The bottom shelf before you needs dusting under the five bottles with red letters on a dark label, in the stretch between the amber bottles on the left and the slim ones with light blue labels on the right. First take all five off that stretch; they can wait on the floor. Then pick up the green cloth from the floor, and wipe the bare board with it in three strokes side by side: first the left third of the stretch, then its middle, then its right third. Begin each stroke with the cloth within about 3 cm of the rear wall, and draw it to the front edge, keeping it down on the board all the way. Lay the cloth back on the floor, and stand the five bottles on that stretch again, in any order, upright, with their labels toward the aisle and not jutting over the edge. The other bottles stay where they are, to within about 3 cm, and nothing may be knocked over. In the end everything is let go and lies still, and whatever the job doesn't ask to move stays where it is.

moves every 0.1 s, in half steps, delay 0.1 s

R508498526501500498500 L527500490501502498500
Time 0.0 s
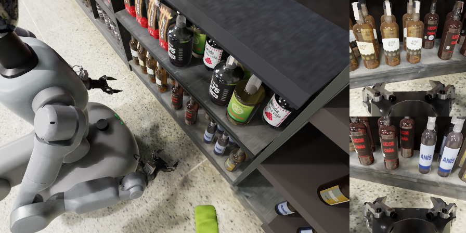C562 R493772339550559563578502437097e373700265 L415765448575555537545500411097e282694384

R518496550504500495500 L556502482502504497500
R528488593509498494500e545532503 L597502467502506494500e543562537
R535488618510498493500e561542508 L623506459503508492500e562576548
R537488635510494490500 L637504450503512492500
R536490636512494491500 L636508451503510492500
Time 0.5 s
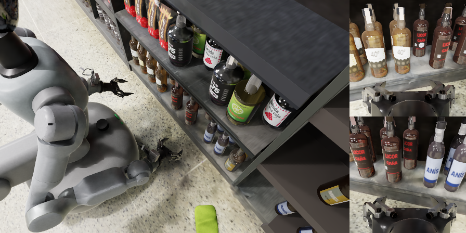C562 R500769358553553566578501437097e381707268 L436765442579551535541500409097e292705390

R535492631510496493500e568554543 L637506452503508492500
R535494628510498493500e572546541 L636508451503510492500e598564550
R522498598506496495500 L633508452503510492500e597556564
R514500568505496496500 L629510454504510495500
R507504530 L601510461501508496500
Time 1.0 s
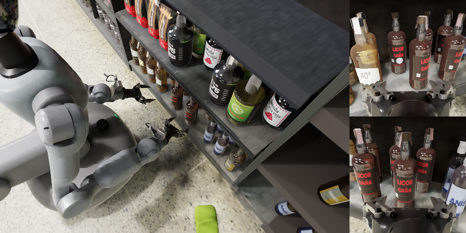C562 R509766386555543572579500439097e395718278 L470765431585544531534501406097e315721399

R502502511e524498485 L572508474502506497500e559520538
Re520494480 L531510488e527510537
R498504499 L510504493
L500504497
hold
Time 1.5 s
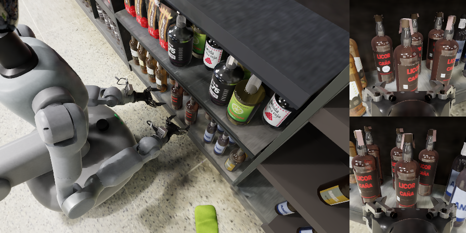C562 R509766389555542572580500439097e399719278 L483766427586542528531501405097e327726404

hold
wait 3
R515506521 L524506508
R528510543 L548512516
R548512570 L577514524e575514543
R555518583499498502500e581528555 L590520529e591510555
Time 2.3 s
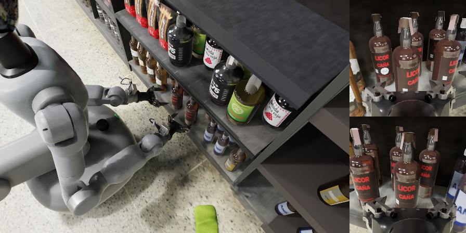C562 R514768394555542572580500439097e404721281 L489767428586542528531500405097e333727405

R554516578e580522549 L586516529
R545514563 L573518522
R525512536500500500460 L543512512499500502460e547496537
R510506520502500501460 L520504507500500500460e522494544
R501504508500500500460e515498496 L504502501502500501460
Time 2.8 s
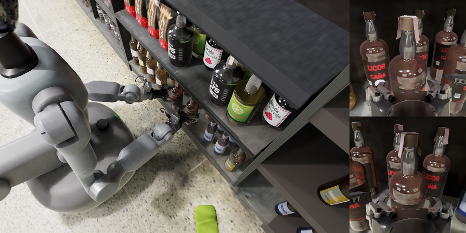C562 R524770409554543572580500440082e418726292 L506770434586542528531500405081e350728415

R502500504500500500460e515498494 L501502498500500500460
R500500503500498500460 L500502500500500500460
R500500503500500500460 L498502499500500500460
L498502499
hold
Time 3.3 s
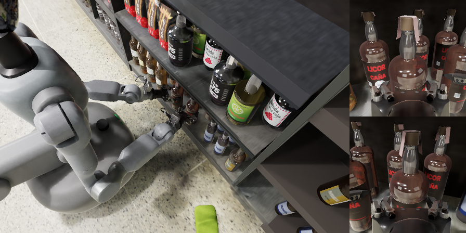C562 R524771409554542572580500440075e419726291 L506770434586542528531501405075e350728418

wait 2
R499490502 L500492500
R500480500 L501482498
R487472488 L480476490
R475464474 L464468481500502497490e461494533
R450464443e460472426 L427466464500506497490e424488536
R432462420e440458406 L402464447501508496490
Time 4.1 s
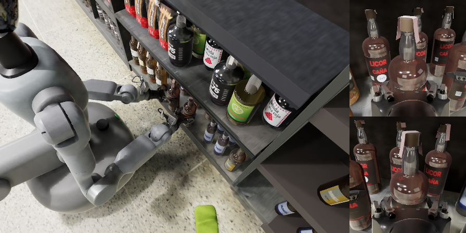C562 R519771405553545571580501440075e415724286 L499770432585544528530501405075e343727420

R439466398504500495490 L381466462500508493490
R457470386505502494490 L378468487499508492490
R513482378503508492490 L394476553502504491490
R554492380503510492490 L416476590500504490490
R584496386504512491490 L426480617502502491490
